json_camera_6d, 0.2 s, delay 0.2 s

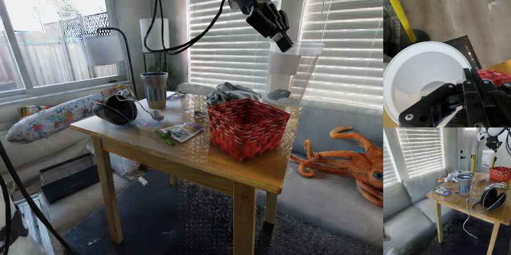R 199 -176 426, 46 87 -14, -75 30 -59, 5. Camera 226, -2 -92 -39
{"arm": {"position": [0.199, -0.176, 0.426], "rotation": [0.473, -0.382, -0.794, -0.749, 0.300, -0.590], "gripper": 0.005}}

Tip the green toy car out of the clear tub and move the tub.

{"arm": {"position": [0.116, -0.189, 0.412], "rotation": [0.583, -0.183, -0.792, -0.740, 0.283, -0.610], "gripper": 0.000}}
